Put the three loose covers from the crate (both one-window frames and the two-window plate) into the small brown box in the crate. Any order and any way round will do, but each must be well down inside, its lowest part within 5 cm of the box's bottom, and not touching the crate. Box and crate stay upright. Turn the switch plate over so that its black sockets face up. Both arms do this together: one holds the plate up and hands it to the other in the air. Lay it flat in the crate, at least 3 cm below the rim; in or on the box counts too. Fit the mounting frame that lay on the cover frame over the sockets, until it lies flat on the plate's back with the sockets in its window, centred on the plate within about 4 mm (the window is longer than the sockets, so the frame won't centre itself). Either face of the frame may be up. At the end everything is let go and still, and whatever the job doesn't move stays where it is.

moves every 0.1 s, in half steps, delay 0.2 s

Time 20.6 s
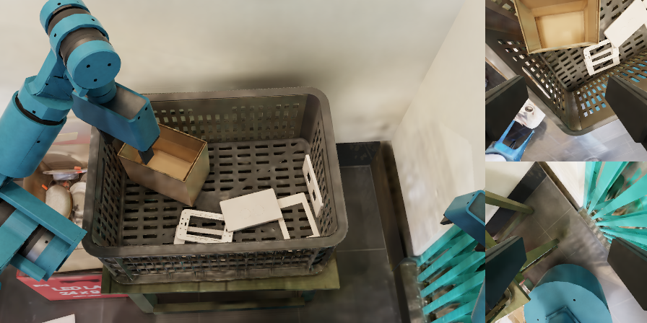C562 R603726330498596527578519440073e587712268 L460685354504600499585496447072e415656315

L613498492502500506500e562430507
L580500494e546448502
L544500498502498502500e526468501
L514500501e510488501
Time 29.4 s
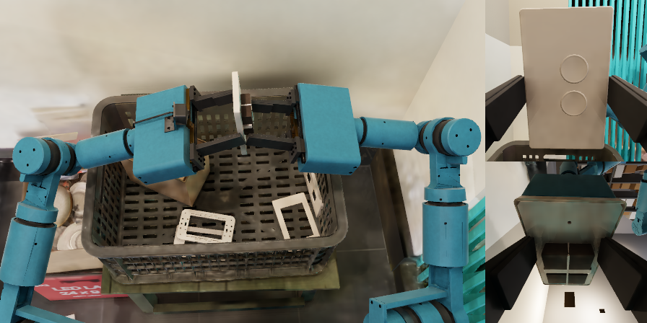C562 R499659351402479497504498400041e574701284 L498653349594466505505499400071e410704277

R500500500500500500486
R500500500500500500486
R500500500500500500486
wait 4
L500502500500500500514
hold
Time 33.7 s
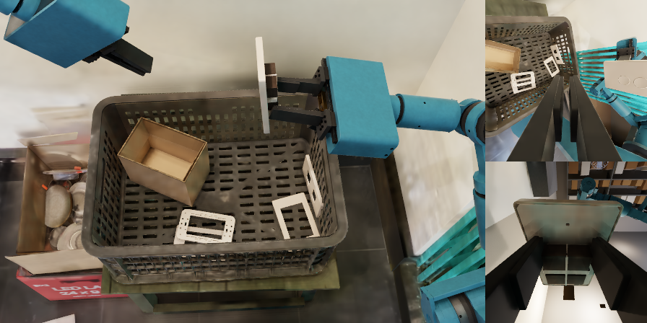C562 R506637347402480497503498400040e600699293 L466636358567574504574433501005e374628315

L500500500436430495500e512514503
Re514496503 L500500500436432495500e522520505
Re514496503 L504500500466464498500
L500500500496494500500
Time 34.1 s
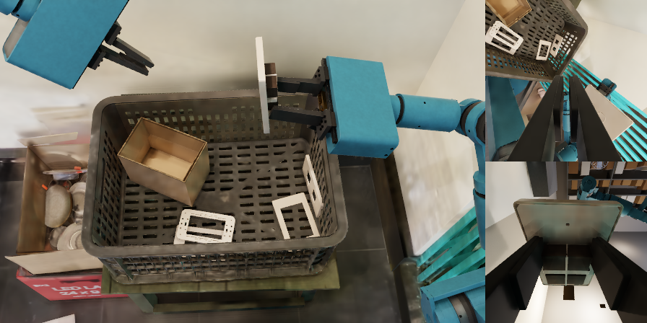C562 R506637347402479497503497400040e600699293 L466635358567574504550450570005e376630316

hold
hold
hold
hold
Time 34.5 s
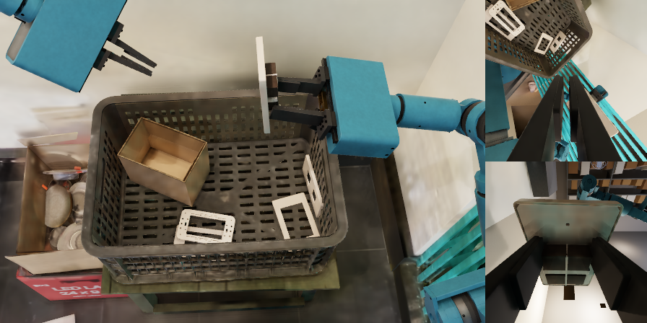C562 R507637347402479497503497400040e601698293 L466635358567574504549451573005e377631316

L504508504498498500500e504504500
L515534515494492502500e516520503
L529566527488484501500e530544504
L544598534482478501500e544566502
L556626535478474503500e556582499
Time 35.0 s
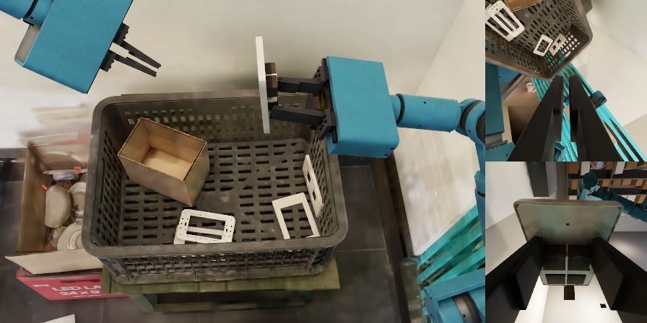C562 R507637347402479497503497400040e601698293 L470646363566575506541457580005e382639316

L567648529476470503500e567594491
L575666518474468505500e575606482
L582680504474466507500e584610472
L589678488476466505500e586610460
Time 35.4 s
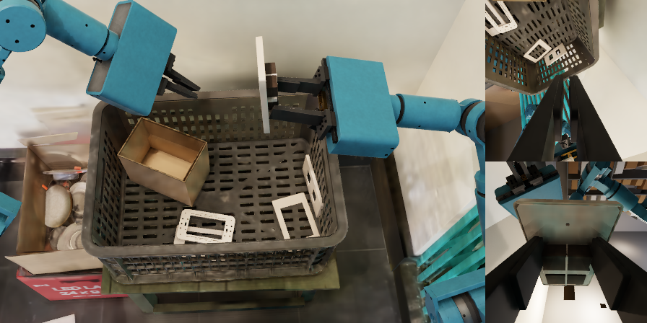C562 R507637347402479497503497400040e601698293 L483674369562578508523472593005e394655314

L590674473478468505500e589608448
L592662459480470503500e589598438
L591646447480470503500e586588432
L585628442484474503500e580574430
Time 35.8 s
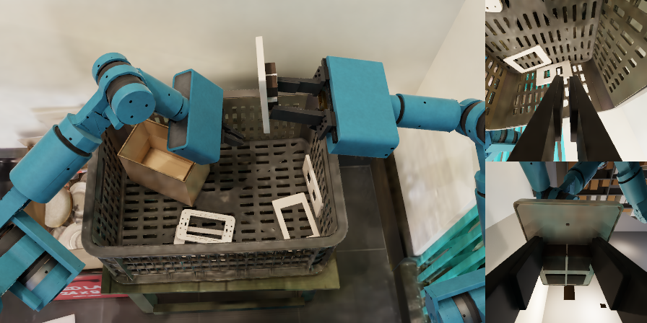C562 R507637347402479497503497400040e601698293 L502712365557582511498488599005e413677304

L581604440488478501500e572562432
L569584441490480499500e561550437
L559562449492486498500e551538447
L544542462494490500500e538524460
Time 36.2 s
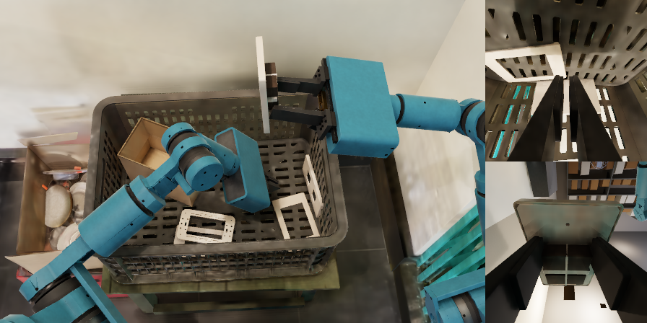C562 R507637347402479497503497400040e601698293 L518735354553584513479498598005e428690291

L525522477496494500500e523512477
L508506490e506506492
hold
hold
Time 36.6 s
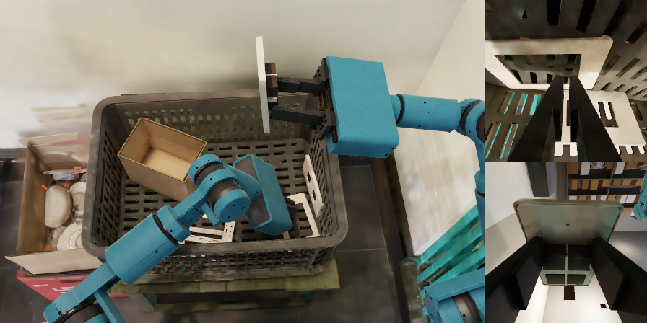C562 R507637347402479497503497400040e601698293 L524741348553584513474501597005e434695285

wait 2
L498510500500496500500
L496522500500494500500
L498524498
L500524498
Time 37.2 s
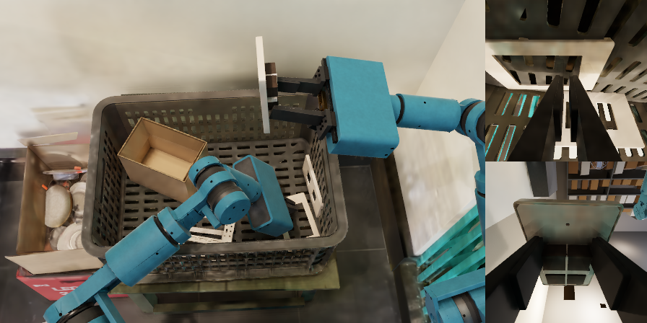C562 R507637347402479497503497400040e601698293 L524743348553584515472501596005e434696284

L500514498500500500540
L500504500500500500540e506504492
L500500500500500500540e506502492
L500498498500500500535
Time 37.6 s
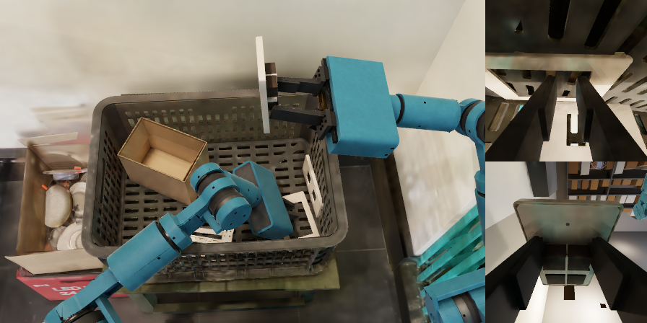C562 R507637347402479497503497400040e601698293 L524746349552584515472501596033e434697282

L500500500500500500519
L500500500500500500509
L500500500500500500509
L500500500500500500509
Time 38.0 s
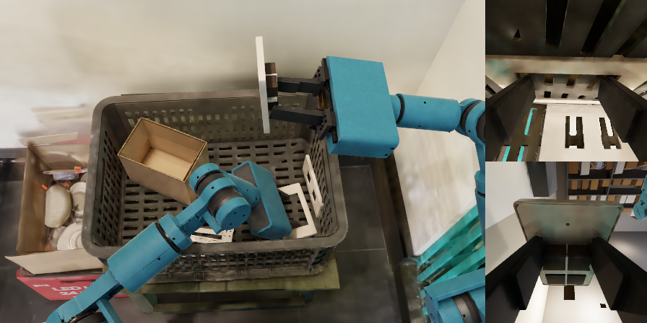C562 R507637347402479497503497400040e601698293 L524746348552584515471501596059e435697282

L498478500500500500509
L496458498500500500509
L482426507502500500509
L465404514500500500509
L449408523500500498509
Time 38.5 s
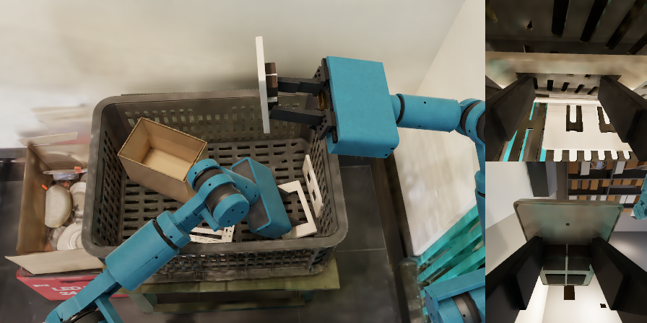C562 R507637347402479497503497400040e601698293 L521734348552584514472501596059e433695285

L432420531502500500509
L426422532508514504509e468470540
L428420530512530509509e459454554
L428422530511532511509
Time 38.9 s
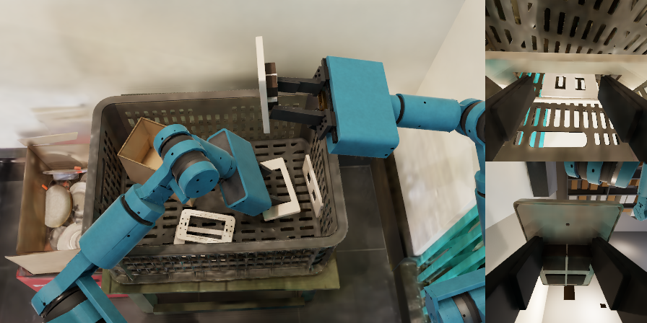C562 R507637347402479497503497400040e601698293 L509718353552584513477499597059e428689292

L424422534513532511509
L426420532514532509509
L426420532511532511509e429416560
L459454520530558510509e430434544
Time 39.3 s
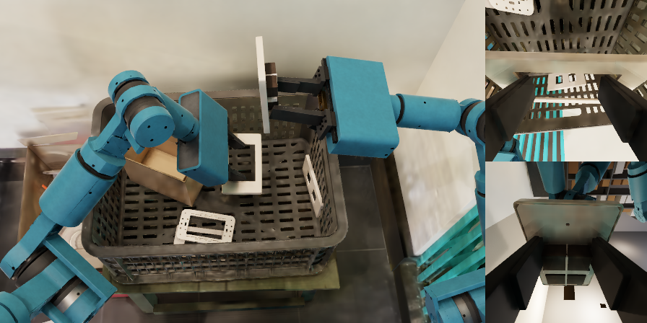C562 R507637347402479497503497400040e601698293 L493702359549587508504489599059e417677304

L488486509548584508509
L494502500546586508509
L496500502546586508509
L498500502548588508509
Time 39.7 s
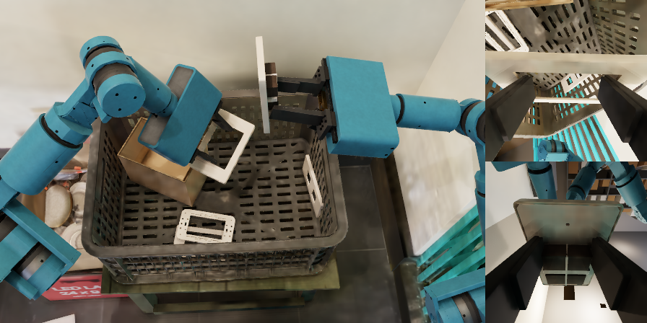C562 R507637347402479497503497400040e601698293 L488696361547588506558464573059e406667311

L498500502548588508509
L496500502546588508509
L496500500546588508509
L498500502526546503509
